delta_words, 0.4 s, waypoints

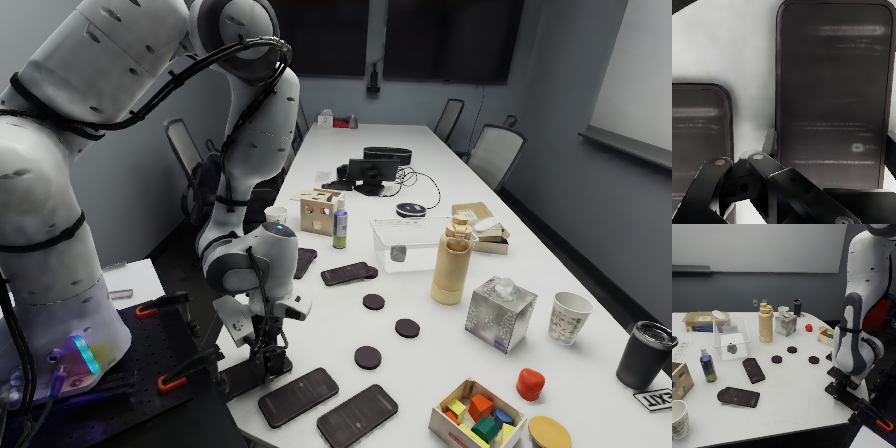R -149 646 591, -15 98 -10, -57 0 82, 77. Camera 653, 1 43 90, 100 -3 0

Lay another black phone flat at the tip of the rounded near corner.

R left 2 up 2 near 2 tipaway 0 close 40
